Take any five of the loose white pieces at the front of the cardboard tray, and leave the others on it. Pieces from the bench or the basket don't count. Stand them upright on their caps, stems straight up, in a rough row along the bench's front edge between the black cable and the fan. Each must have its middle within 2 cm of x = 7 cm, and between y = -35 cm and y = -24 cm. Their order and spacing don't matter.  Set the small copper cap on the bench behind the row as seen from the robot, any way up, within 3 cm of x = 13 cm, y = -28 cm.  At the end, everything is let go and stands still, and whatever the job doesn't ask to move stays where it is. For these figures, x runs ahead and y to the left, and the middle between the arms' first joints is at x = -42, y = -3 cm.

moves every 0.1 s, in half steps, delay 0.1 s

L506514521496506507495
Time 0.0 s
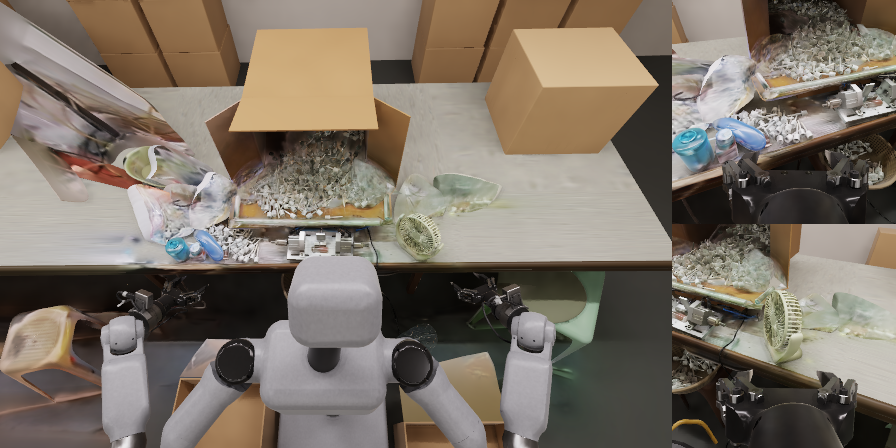C557 R596770365473560575594499534088e586741225 L370773370531558576593500463088e372734229

L512526542492514515495
L516530549488522524492e427440565
L511530547487524529492e427426573
L513532544484526532492
L511530545484528532492
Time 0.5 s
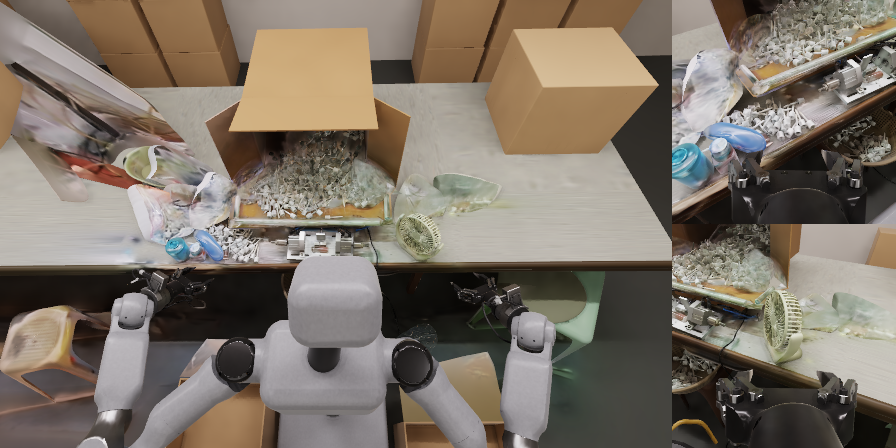C557 R596770365473560575594499534088e586741225 L372779380530569565585513448078e359725242

L513526546485528529492
L511526545485526529492
L511528545486526531492e460474601
L512526549486526531492e465482604
L513528546485526529492
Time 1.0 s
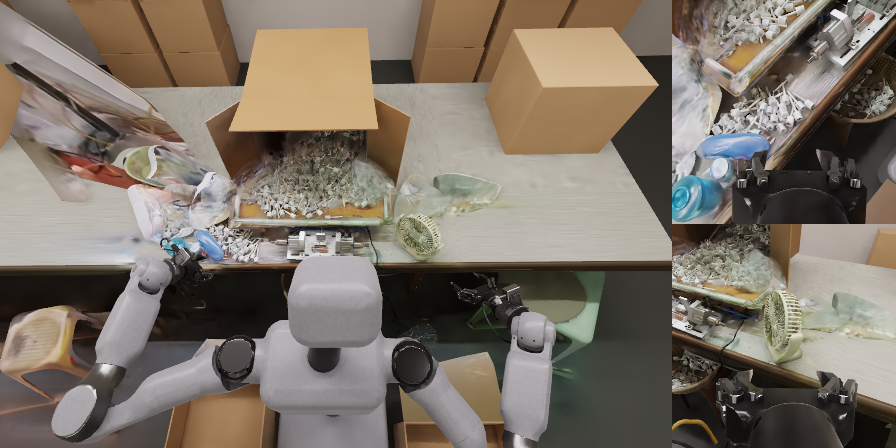C557 R596770365473560575594499534088e586741225 L375786392521585549563526427065e347718266

L514526548485526529492
L511528547485526529492
L514526548485528529492
L511530547485526529492
L511530547487526529492
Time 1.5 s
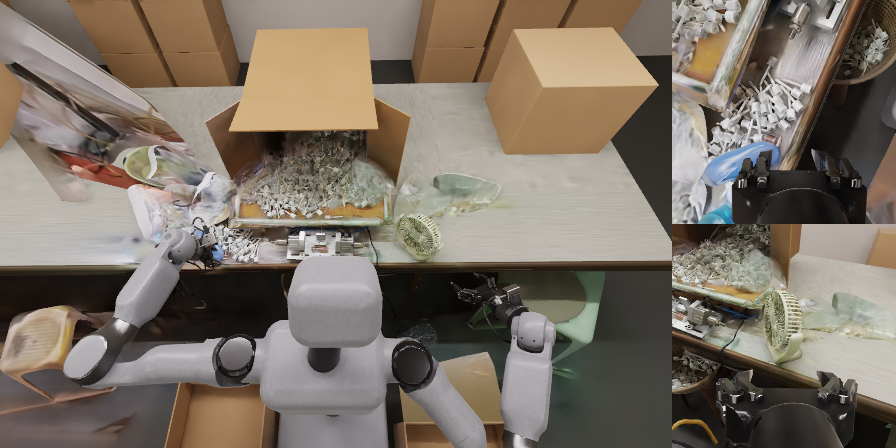C557 R596770365473560575594499534088e586741225 L377794403506594533535529411052e343718294

L508534543485526529492
L506536542485526529492
L503538539485526529492e523486595
L498542536485526529492e527480588
L487546533487520527495
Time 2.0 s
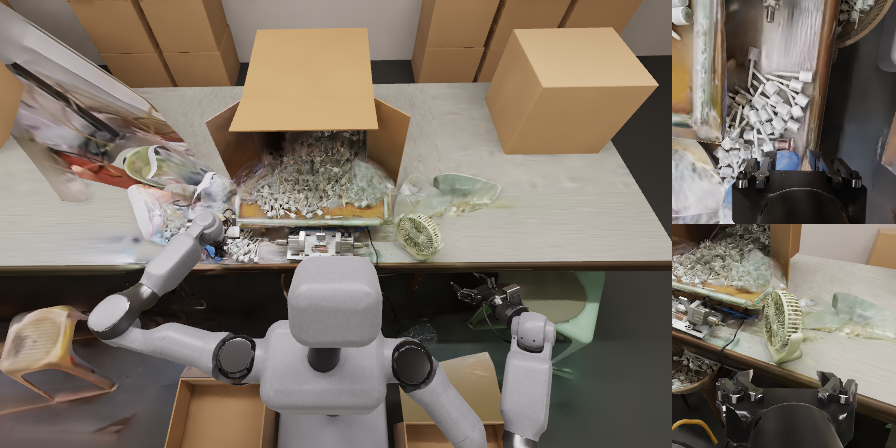C557 R596770365473560575594499534088e586741225 L378801413489597523508524403040e346719317

L486552531491516519500
L490534515495508510500
L497514503
hold
hold
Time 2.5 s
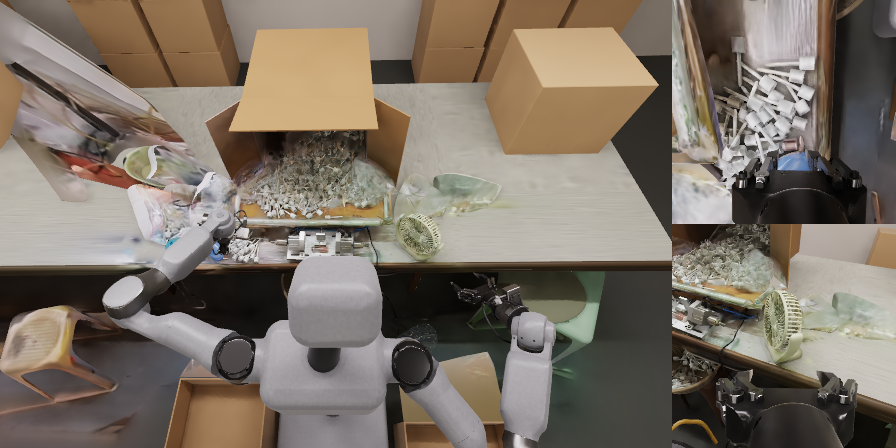C557 R596770365473560575594499534088e586741225 L376810419477596518494517402036e350719329

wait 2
L490526503499484496500
L481552506500470492500
L479554506501480496500
L484544509
L494534508e509494516
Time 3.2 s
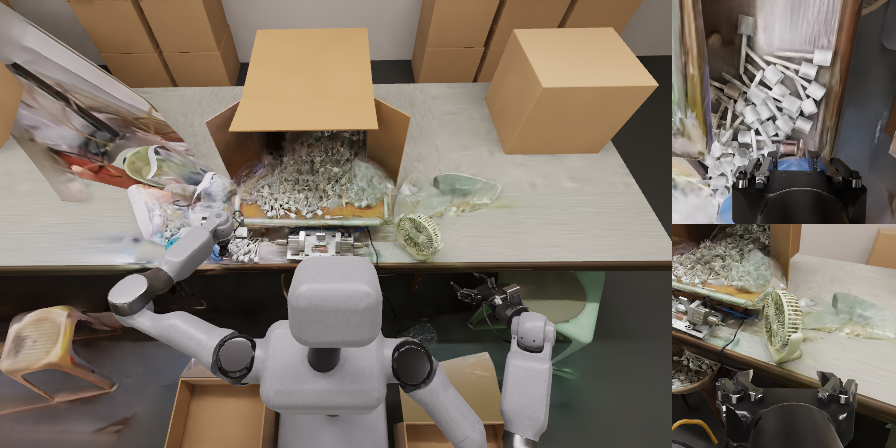C557 R596770365473560575594499534088e586741225 L373818420478596516507518402036e351721331

L495528505e508488514
L493518504
L495512504
L499506502499500498495
L500504500499500498495
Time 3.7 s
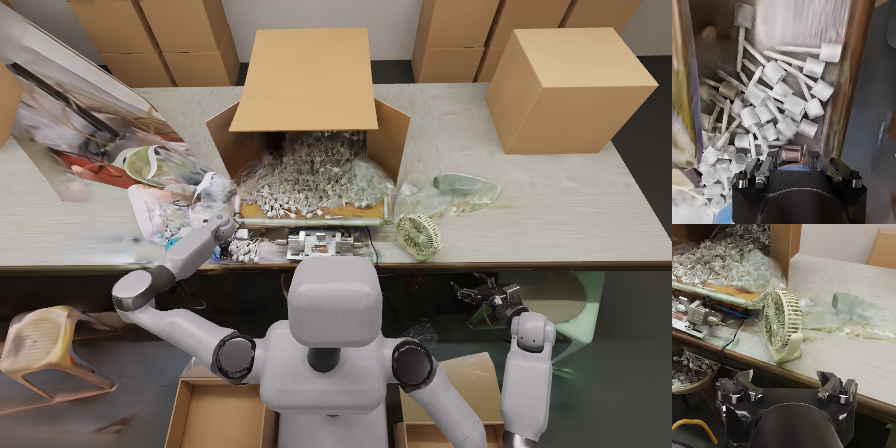C557 R596770365473560575594499534088e586741225 L372823421478596516508518402035e352720333

L502504499500500500492
L502502499500502500492
L501504498498502501492
L501502498498500501492
L501502498500500500495
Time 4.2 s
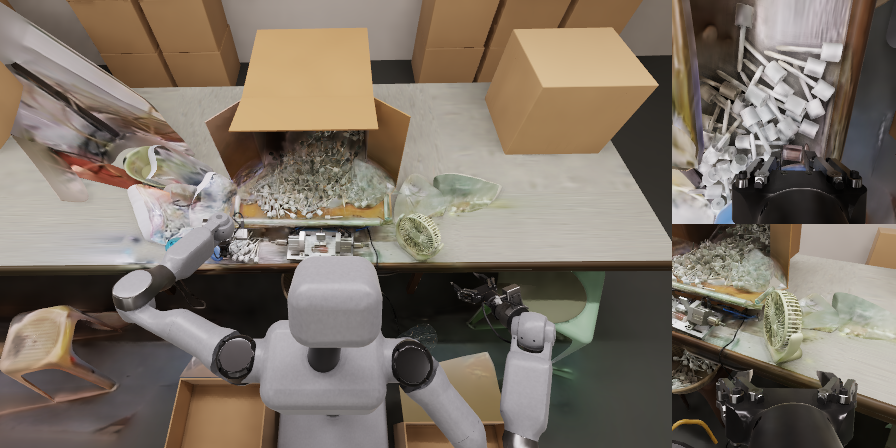C557 R596770365473560575594499534088e586741225 L372823422478596516507518402027e352720333

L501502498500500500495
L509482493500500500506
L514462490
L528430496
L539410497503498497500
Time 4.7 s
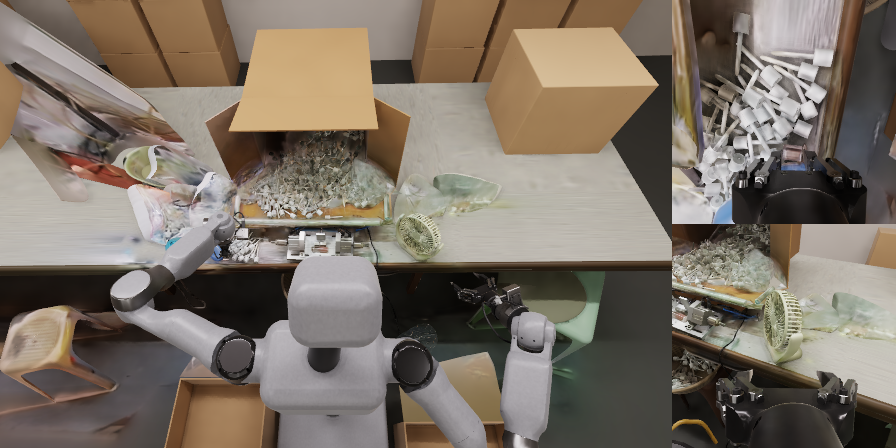C557 R596770365473560575594499534088e586741225 L374819419478596514508516402027e352718333

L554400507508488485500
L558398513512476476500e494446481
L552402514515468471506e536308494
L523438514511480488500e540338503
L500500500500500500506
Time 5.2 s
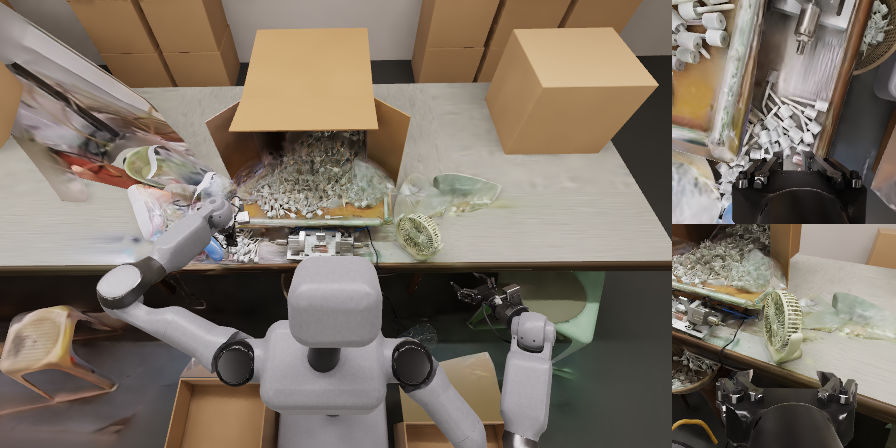C557 R596770365473560575594499534088e586741225 L390799420494598517524518405022e353703331

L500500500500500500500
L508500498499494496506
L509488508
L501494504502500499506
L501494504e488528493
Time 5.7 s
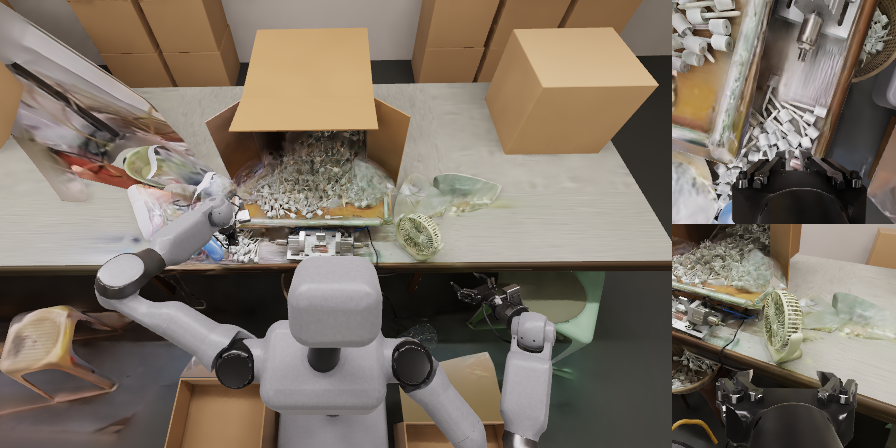C557 R596770365473560575594499534088e586741225 L391799420495598517526518405017e357693332

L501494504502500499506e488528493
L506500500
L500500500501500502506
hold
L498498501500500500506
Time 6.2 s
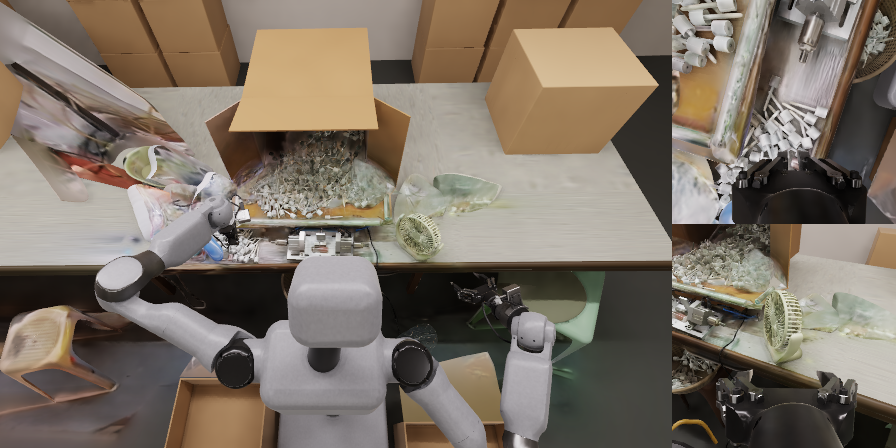C557 R596770365473560575594499534088e586741225 L391798420495598518526519405012e355695332

hold
L498500501500500500506
hold
L498500501500500500506
hold
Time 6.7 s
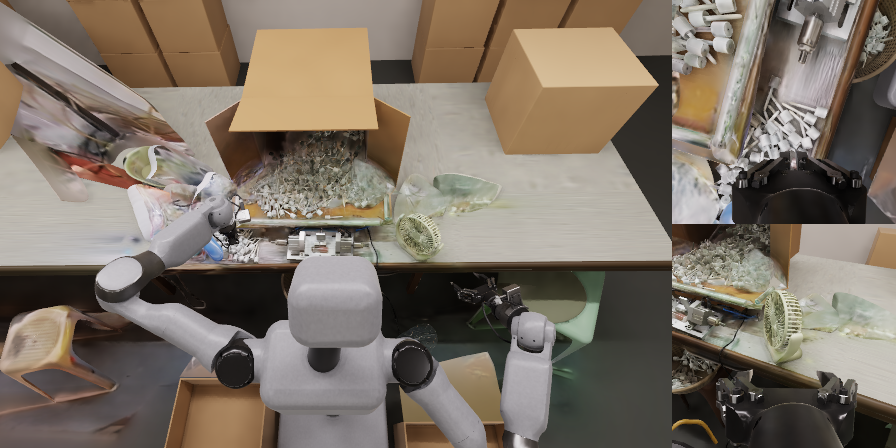C557 R596770365473560575594499534088e586741225 L391798420495598518526518405006e355695332

L498500501500500500506
hold
L500500500500500500506
hold
L500500500500500500506
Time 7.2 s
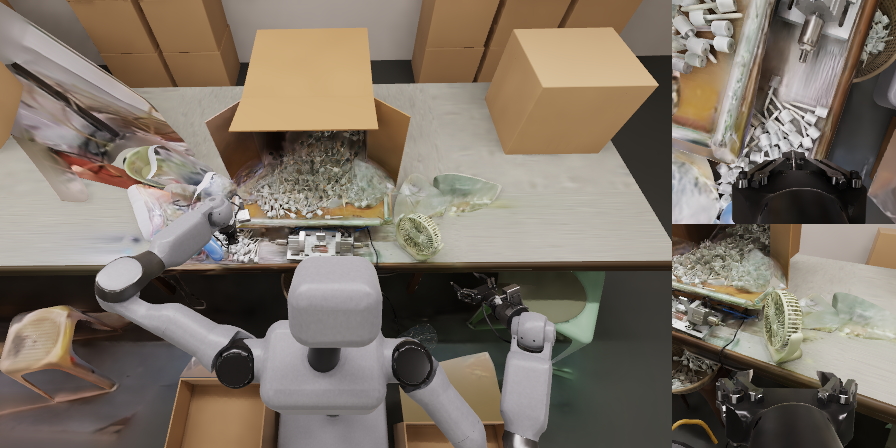C557 R596770365473560575594499534088e586741225 L391798420495598518526518405001e355695331

hold
L500500500500500500506
hold
L483514490500512508535
L465528479499524517535
L460540468496530522527
L460542470495532524509
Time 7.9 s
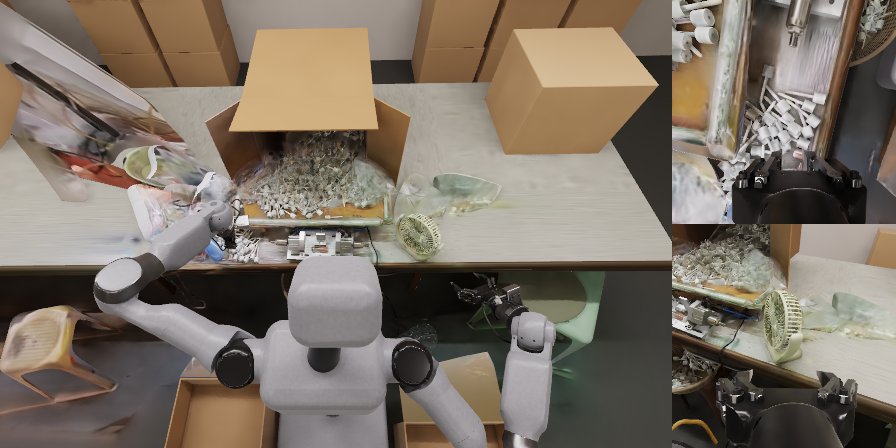C557 R596770365473560575594499534088e586741225 L385802418488598519513520403030e355695331

L469546480496528522500e513484515
L479548491497526520500e520484526
L491528496497516511500
L500512494
hold
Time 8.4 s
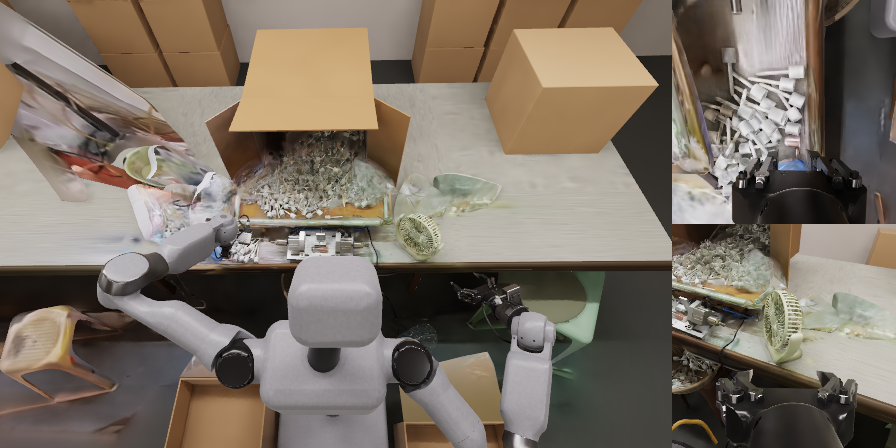C557 R596770365473560575594499534088e586741225 L379811416478595520491518402035e357693334

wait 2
L498518499500508500500
L493538498500516500500
L487546499500508500500
L487544506
L491534511
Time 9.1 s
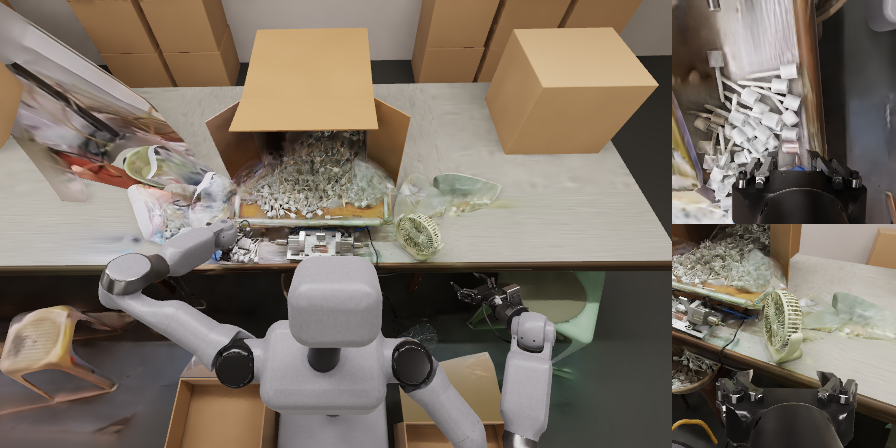C557 R596770365473560575594499534088e586741225 L378818416479595521484518403035e357695334

L495526512
L496516509
L497510505
L501504504500502500495
L501502504500502500495e506494507
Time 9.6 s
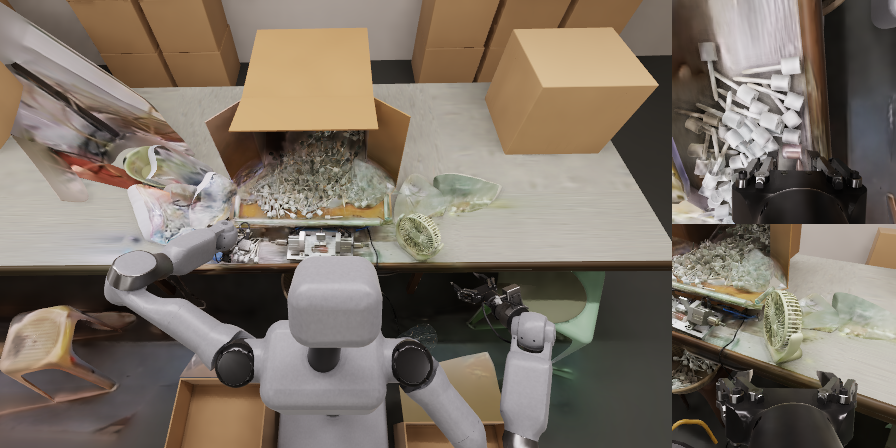C557 R596770365473560575594499534088e586741225 L377823417479595521484518403034e358697337

L499498502500500500492
L498498501500500500492
L499498502500500500492
L499500502500500500492
L500500500500500500495
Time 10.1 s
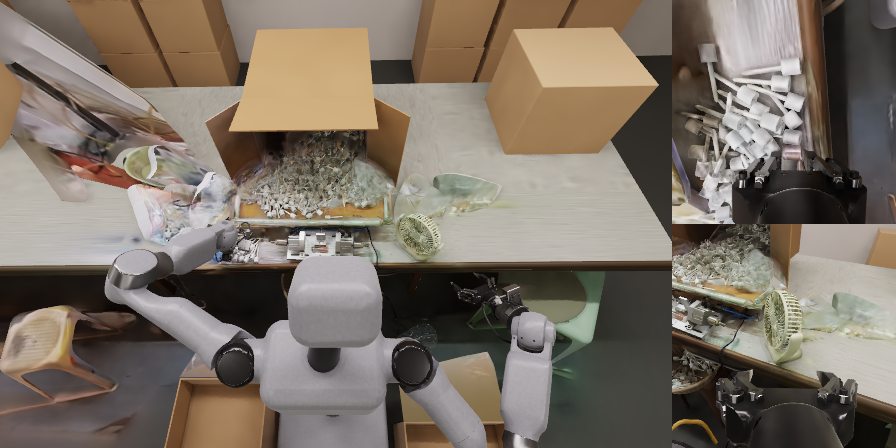C557 R596770365473560575594499534088e586741225 L377823418479596521484518403027e358697338

L502500499500500500495
L501482498500500500506
L501462496
L506436498
L512420497
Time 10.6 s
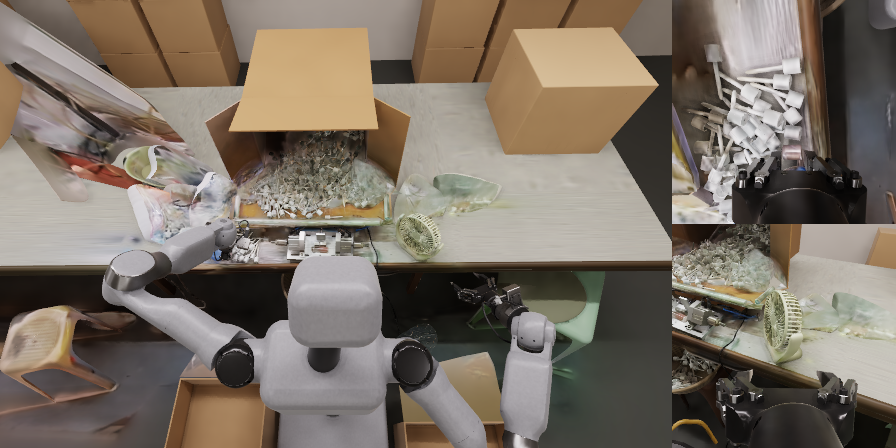C557 R596770365473560575594499534088e586741225 L377818417479596520484517403027e358695336

L528412504505488490500
L540412509507476479500
L548420513507472475500
L547426520509470474500
L551436519509470474500
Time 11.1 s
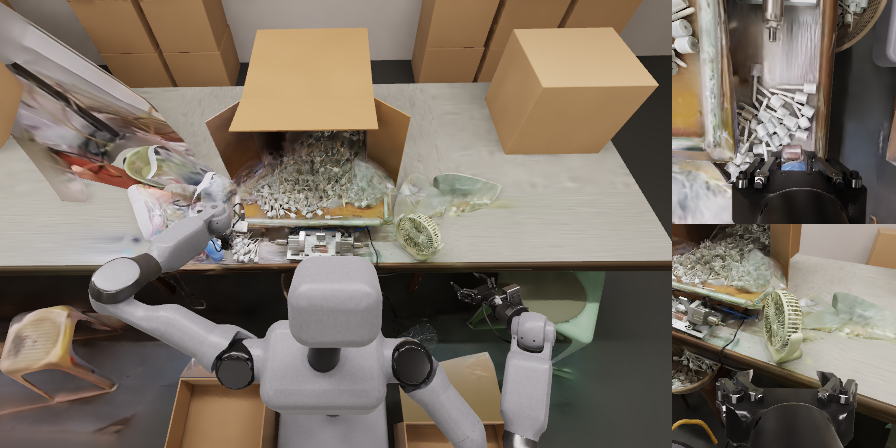C557 R596770365473560575594499534088e586741225 L384799417487597521500521402027e356691329

L556442519509470473500
L562450520509470473500e500492492
L566458521509470474500e523448500
L568468518508472477500
L565476515506472477500
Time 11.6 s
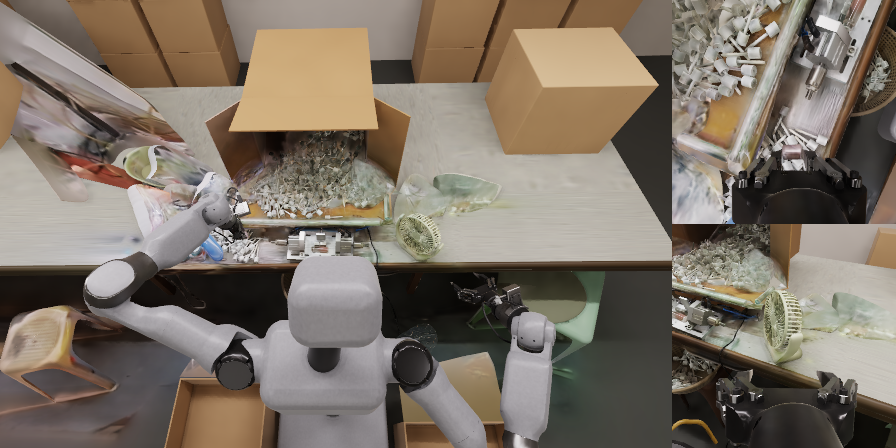C557 R596770365473560575594499534088e586741225 L403785423508596528537523410027e356686326

L566488514506470477500e532452510
L571494515506470477500e524468512
L574496512506472477500
L576496511507472475500
L582496510507472473500
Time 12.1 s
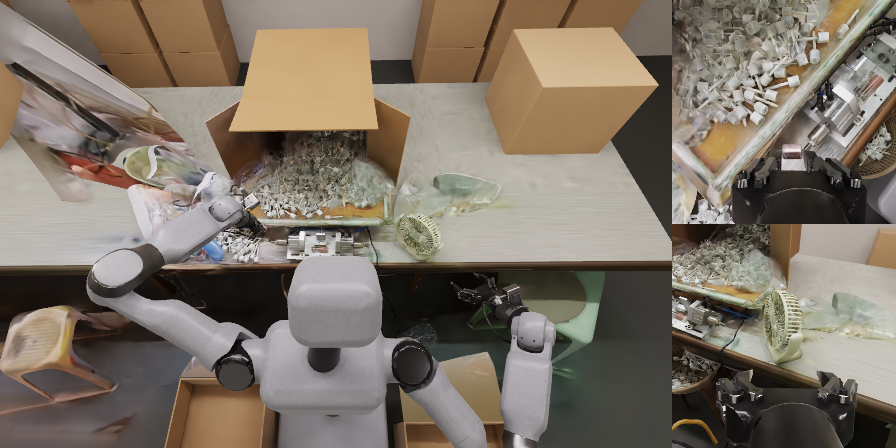C557 R596770365473560575594499534088e586741225 L421782428520590538565517426027e362678330

L581498512505472474500e518490520
L583496514505474474500e531474527
L577496513506474477500
L571500509504482484500
L570500505502492491500
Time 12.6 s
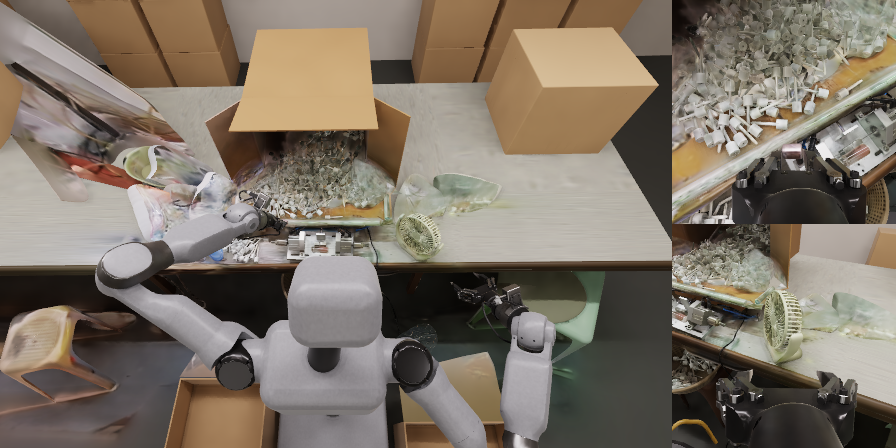C557 R596770365473560575594499534088e586741225 L442780432529582549585503447027e366678335

L541498505e529480523
L515500500e517484508
hold
hold
hold
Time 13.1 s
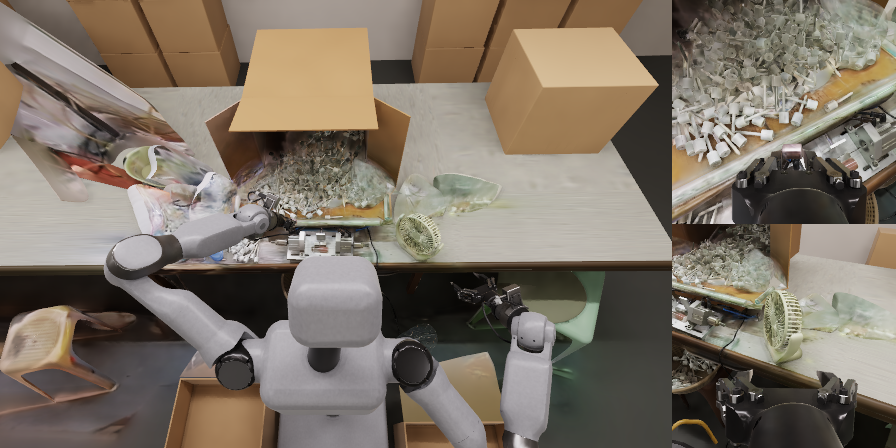C557 R596770365473560575594499534088e586741225 L448780433530581551586501449027e371675340

hold
L532500495
L564502492
L601502488500506500500
L613504488500510500500
L623502488502512499500
L622502490503512497500
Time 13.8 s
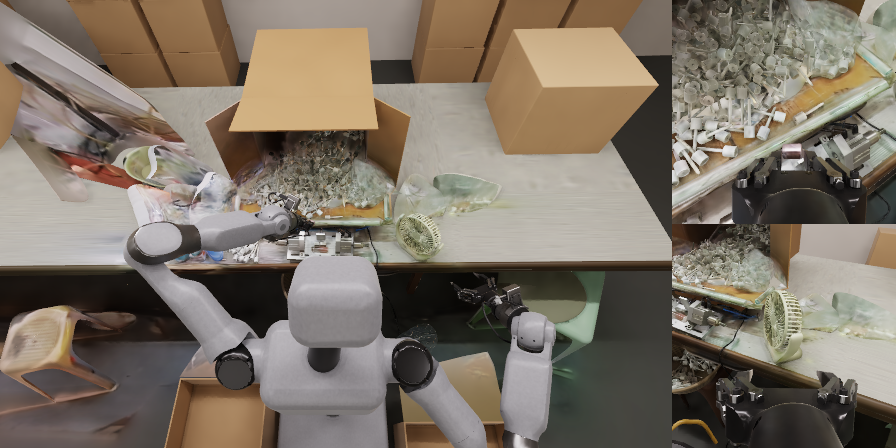C557 R596770365473560575594499534088e586741225 L469780431532581550584500446027e382672348

L624502489503514497500
L620502491502514499500
L624502491504514499500
L625502493503512497500e570524547
L621518492501512498500e567540552
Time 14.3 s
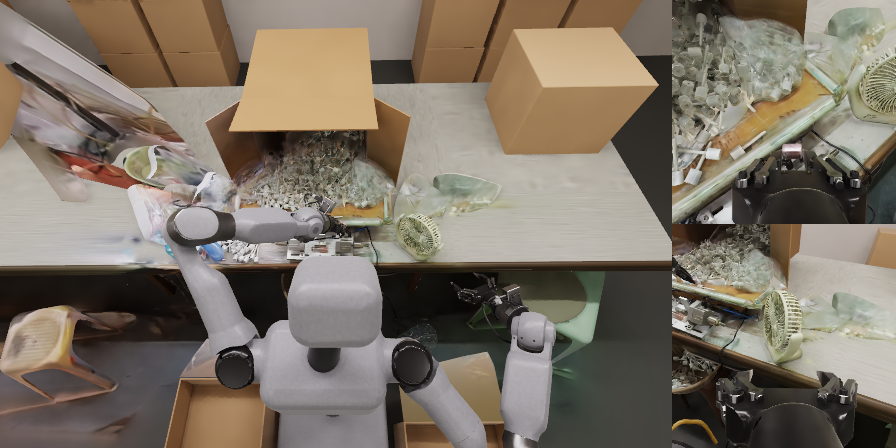C557 R596770365473560575594499534088e586741225 L500781428539579548577501436027e401673361

L619530495501514498500
L610552498503514497500
L602564500503512497500e562580551
L589584499501512498500e552600550
L585592500499512496500
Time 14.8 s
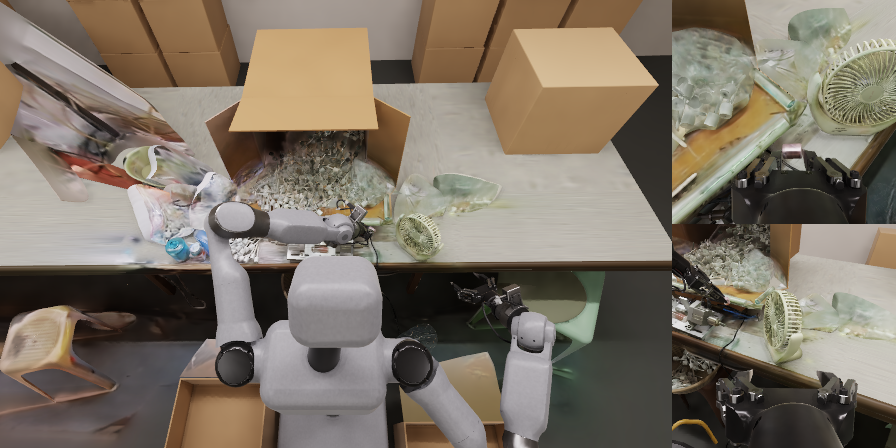C557 R596770365473560575594499534088e586741225 L528793427546577545568502427027e419687373

L572596504499510496500
L563594509501508498500e541610526
L538588510e520610519
L524578505
L512552507
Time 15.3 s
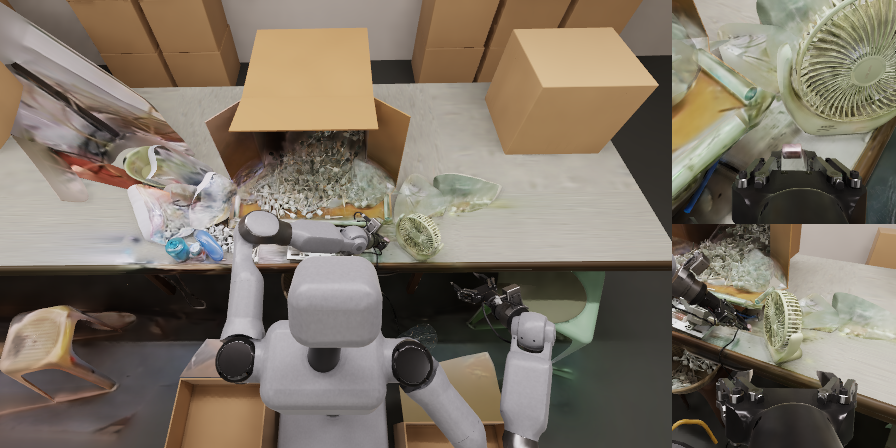C557 R596770365473560575594499534088e586741225 L544815427550576541563501422027e429711380

L506536507e494558502
L502518506e482554501
L499510502
L499500504500498500514
L496500507500498500511
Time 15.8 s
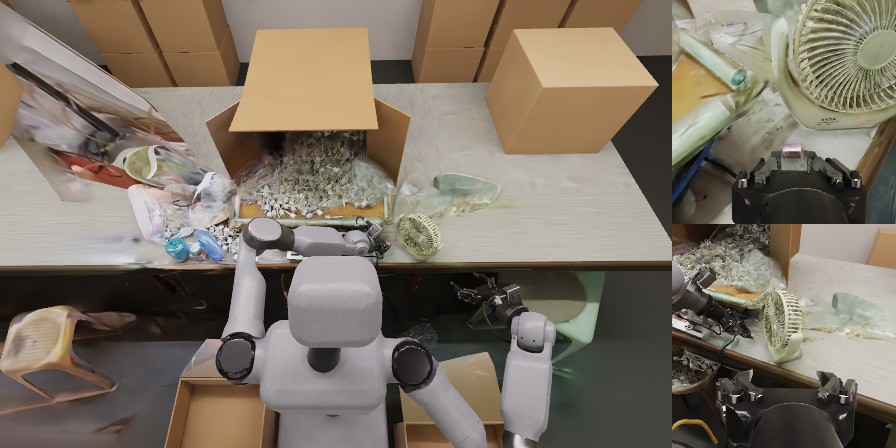C557 R596770365473560575594499534088e586741225 L545822427550576541563500422028e430721380

L497500505500500500507
L497500505
L497500503
hold
L495484497
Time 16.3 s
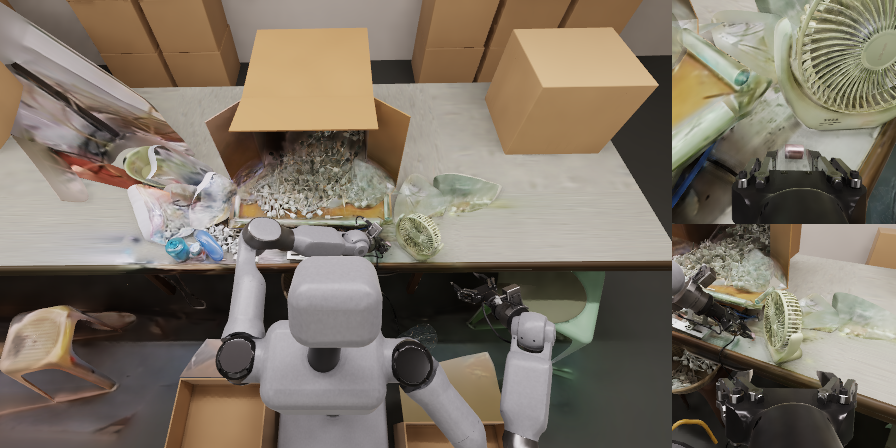C557 R596770365473560575594499534088e586741225 L545822428550576541563501422037e429721380

L492466494
L483440490e458488498
L475424486e445482497
L468406488
L461396486
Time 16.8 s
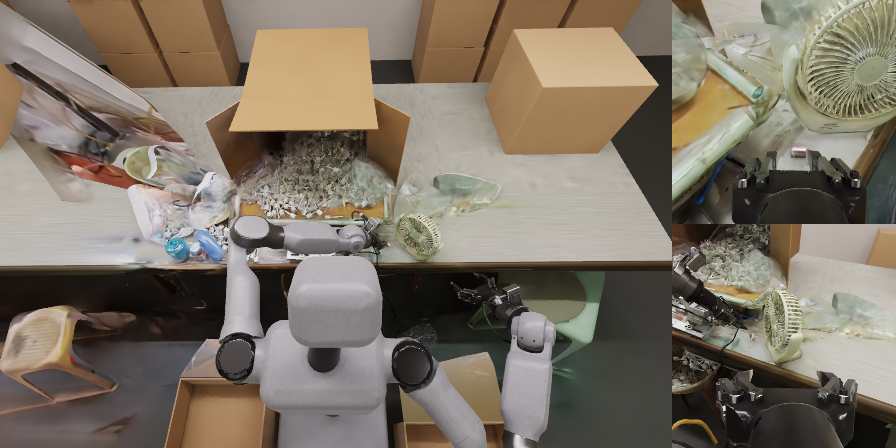C557 R596770365473560575594499534088e586741225 L540810427550576541563501423037e420716379

L449392496502504499495
L441396498502506499495
L426412509499518504493
L413426517498530507500e433410457
L397452540498532509500e444416456
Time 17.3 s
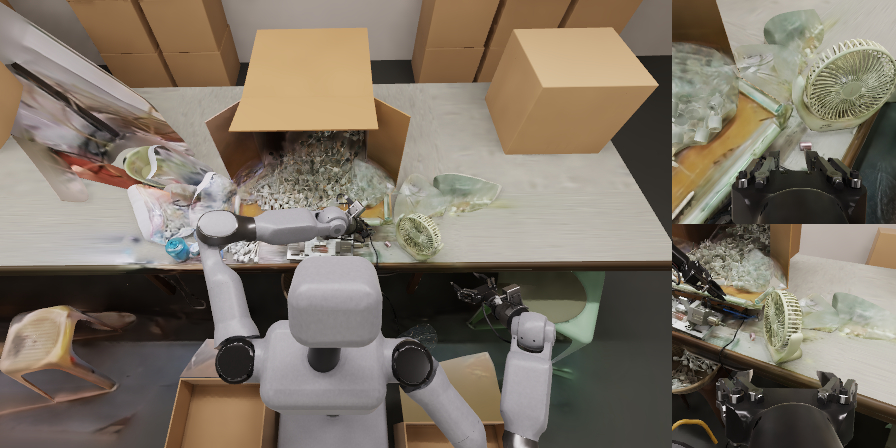C557 R596770365473560575594499534088e586741225 L525786425553578534554500416031e404701374

L384472554501532512500
L379490558499530511500
L383496556496530509500e490460480
L384498560496530509500e509462487
L381498563499530513500
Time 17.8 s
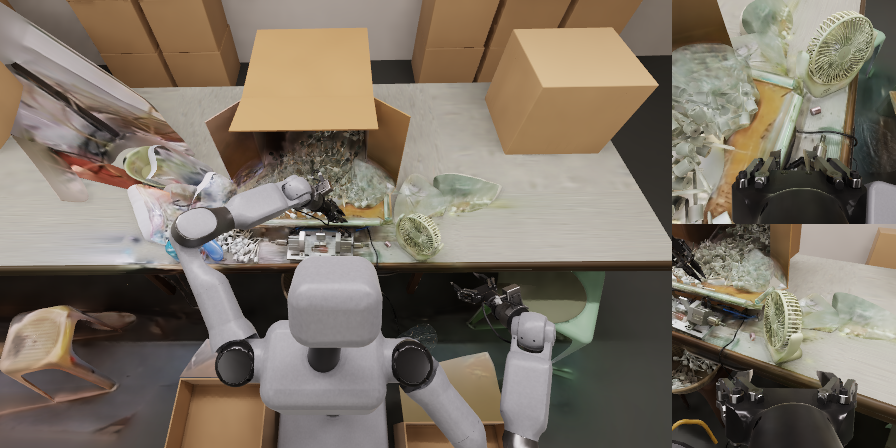C557 R596770365473560575594499534088e586741225 L498781435555582514524501403029e395689367

L390502561501526510500
L401508555500526508500
L446530538500516506500
L487546527499504504500
L507532502
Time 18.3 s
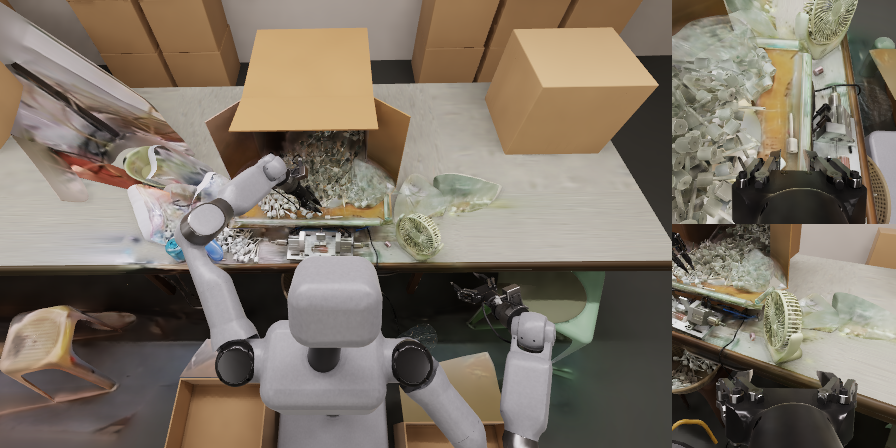C557 R596770365473560575594499534088e586741225 L477784447551586503503502400029e398689369

L502512499
hold
hold
hold
hold
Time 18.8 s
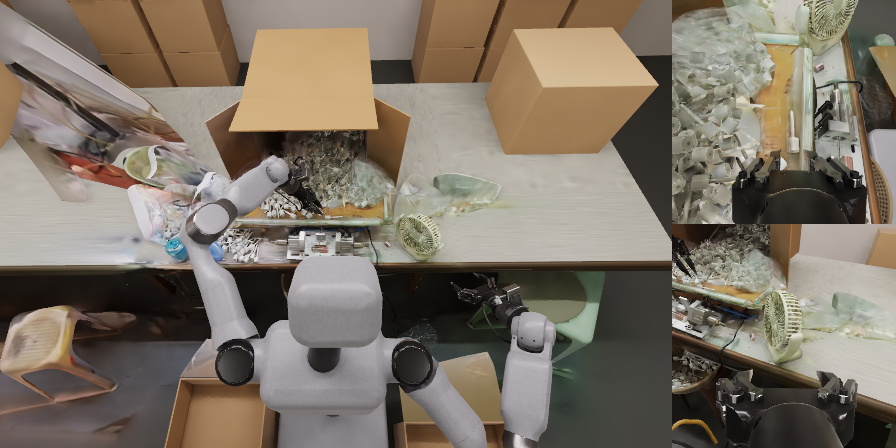C557 R596770365473560575594499534088e586740224 L477786447551586502502501400029e400692370

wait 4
L508516500
L515532500
Re504458493 L520540498
Re505446490 L521538500
R501504498 L517528501
L515522500
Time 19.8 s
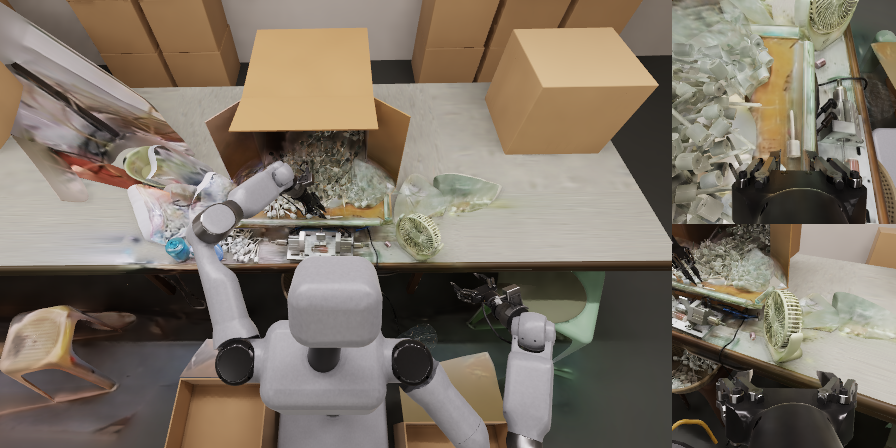C557 R596770365473560575594499534088e586735223 L481794447550587502502501400029e403695372

Re505450495 L510514499
Re507438494 L509514495
R501504498 L507510494500502500495
L507506494500502500495
L505504495498500501492
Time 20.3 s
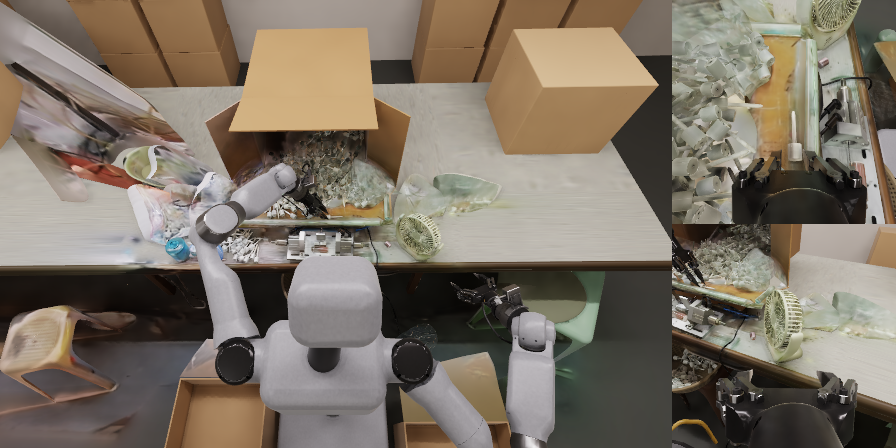C557 R596770365473560575594499534088e587730223 L482796448550586502502502400026e404697373

L503502497498500501492e496508501
L501502498499500498492e494508500
L500500500499500498492
L496502499500500500492
L500500500500500500495
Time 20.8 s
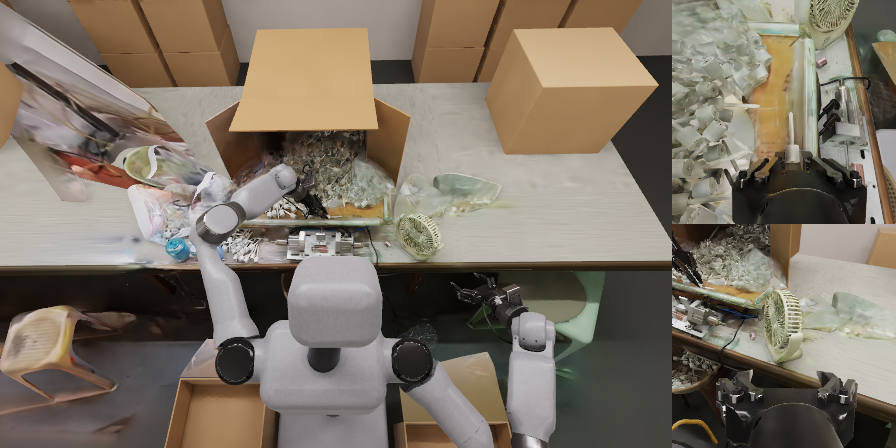C557 R596770365473560575594499534088e587729223 L483797447550586502501501400018e404697373

L502498499500500500495
R478496519500500500495 L498490501501496498506
R458494535500500500495 L494480500502494493500
R428492554499498502492e538476533 L494476500504486486500
R416494564495500505492e553468547 L498480501507480479500
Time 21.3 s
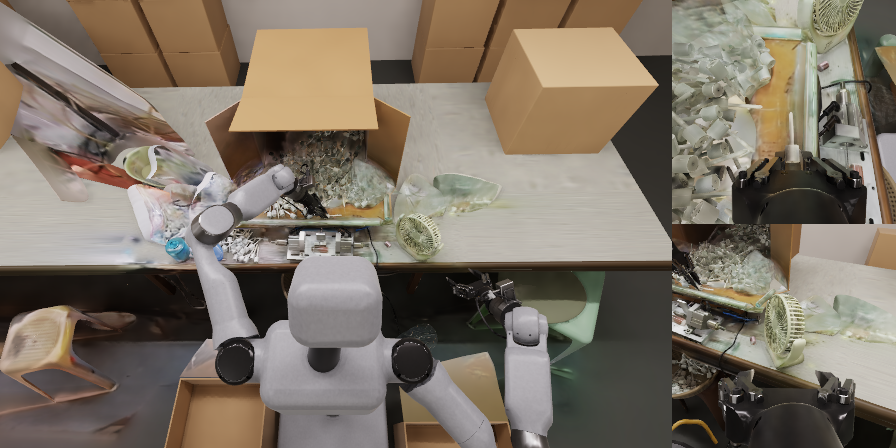C557 R591769371474560576594499533084e591728226 L482794448553585505505503400018e400697372

R405496567490500509492 L500484492506480477500
R401492570489500512492 L499484490506482477500
R400490572491500511492e575470601 L502484491504482478500
R402492572489500512492e570450613 L500486494504482478500
R404496571487502512492 L502486493507482479500
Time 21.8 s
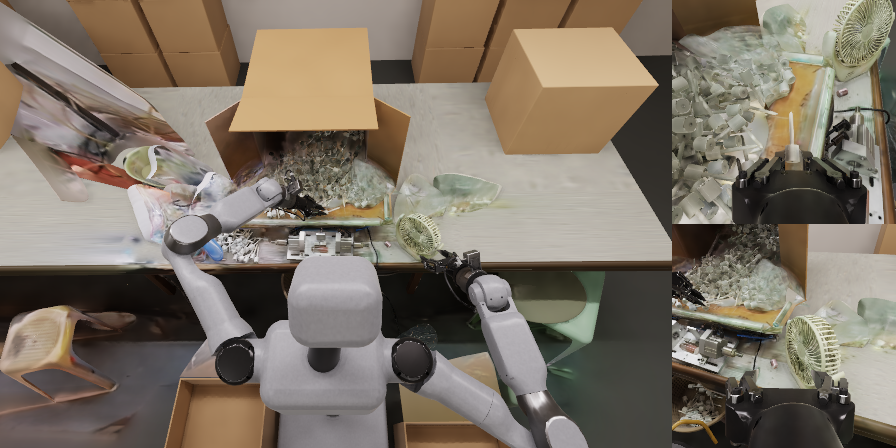C557 R567767390470563572595511530071e607723247 L481790449566572522525506403018e384699364

R406494573489502512492 L500486492507480479500
R408492572489502512492 L504484491506480477500e449532469
R411490575489502512492 L504486493506480477500e454536471
R412488577489502512492 L507486494506482477500
R412488579489504513492 L507486494506482477500
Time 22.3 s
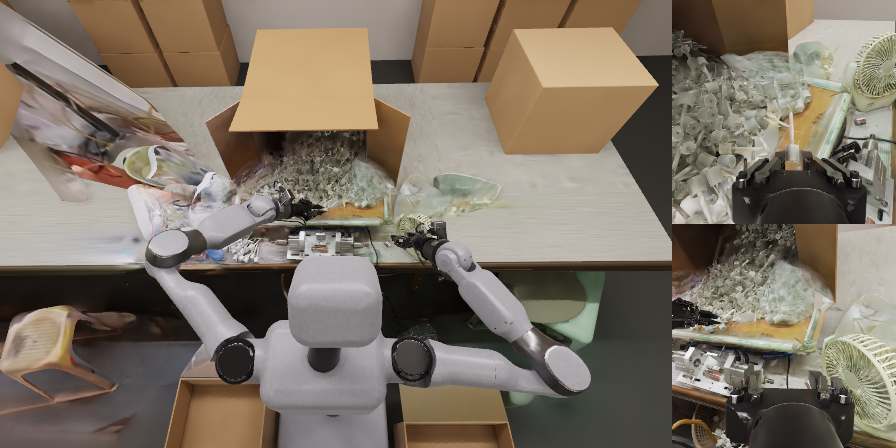C557 R545766407464567565593524526060e619719280 L480786450572558538543507410018e373705358

R412486579491504513492 L505486496506480477500
R412486579491504511492 L507488496504480478500
R412486579489504513492 L512488497504482478500
R415486581489504513492 L514488498506480477500
R417488582489506512492 L514494498506480477500
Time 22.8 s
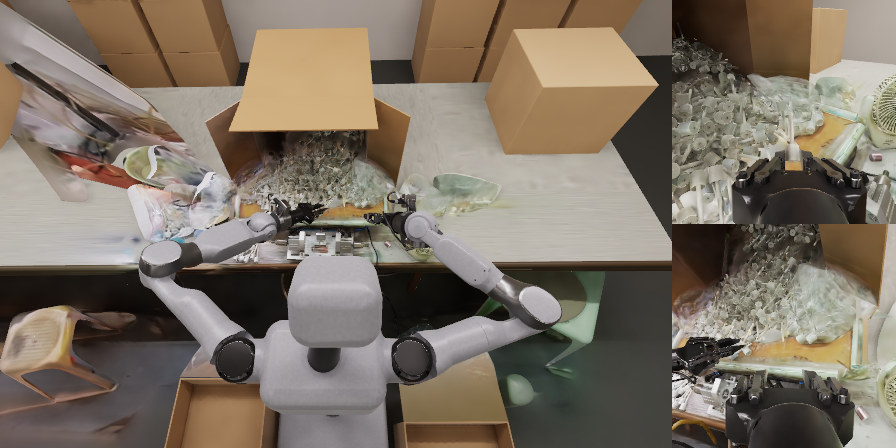C557 R518763428457569559590540519047e614717319 L482781451573539557561502421018e367712353

R415488582489506512492 L516496498506482477500
R421494579494504508492 L513498501505480480500
R428500577497504505492e441478584 L516498499505480480500
R448518559499502502492e453484559 L525494499505484480500
R468530547500502500492 L525494501505484480500
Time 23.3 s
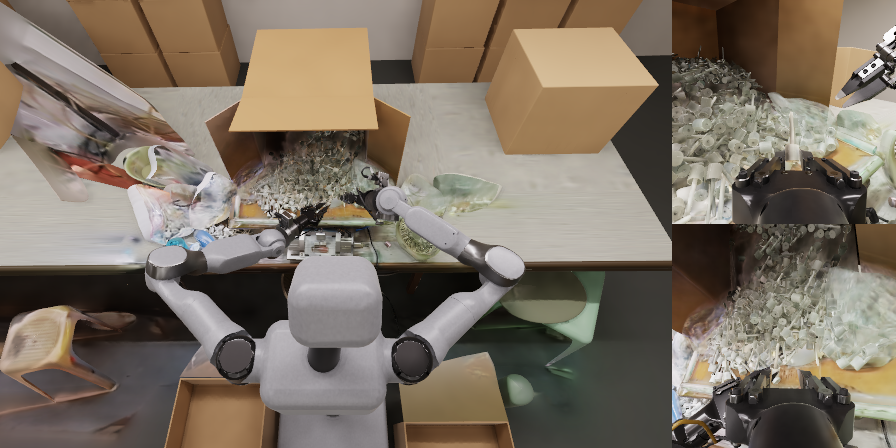C557 R498762445454569555587548513035e601714344 L484779453567523571574494433018e367719354

R489524526500502500493 L517496501503490489500
R498510507 L513504494e509498508
R505500503 Le503492503
R503500503
R503500503
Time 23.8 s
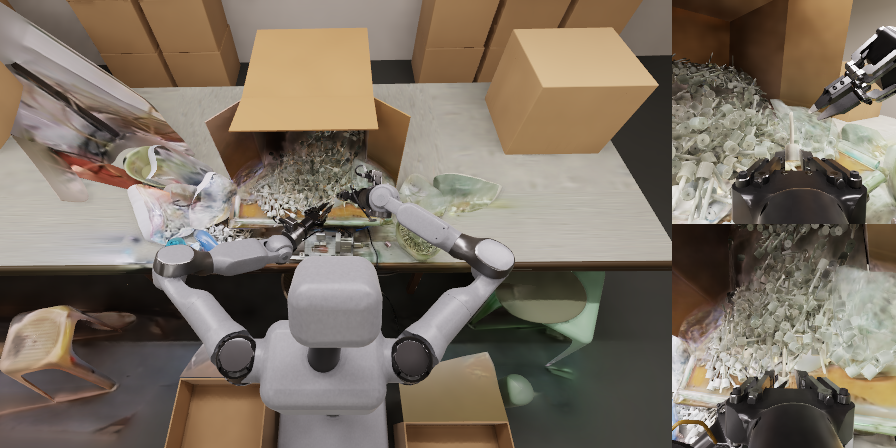C557 R493765451454569556587548513027e596714350 L487778453563516576578489438018e370723357

hold
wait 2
R492516515
R482530532
R478536531
R482530526
